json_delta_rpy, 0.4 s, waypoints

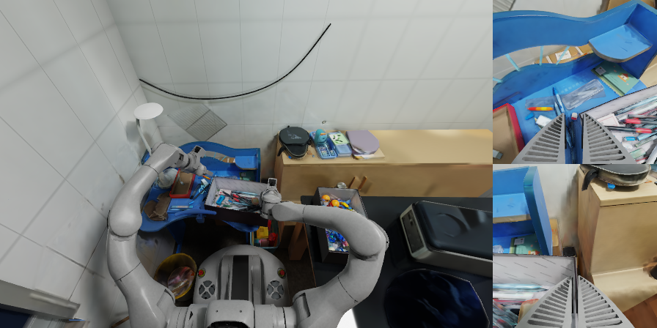R 589 -171 112, 70 -10 -70, -15 -99 -1, 5. L 678 172 175, 45 -26 -85, -50 -87 0, 26. Camera -73 -59 1041, 69 2 -73, 0 -100 -2

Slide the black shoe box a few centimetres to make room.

{"right": {"position": {"x": -25.8, "y": -9.6, "z": 1.8}, "rotation": {"roll": 0.1, "pitch": 0.4, "yaw": -2.6}, "grip": 0.00}, "left": {"position": {"x": 0.1, "y": 0.2, "z": 0.0}}}
